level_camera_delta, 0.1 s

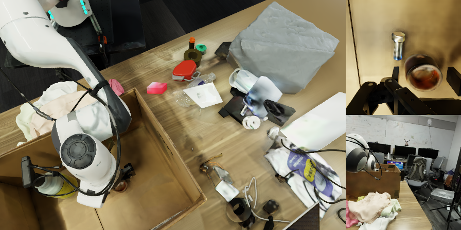R -182 761 126, 0 100 -2, 85 1 52, 66. Camera 797, 0 89 45, 100 0 0

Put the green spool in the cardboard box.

R500468499500500500499
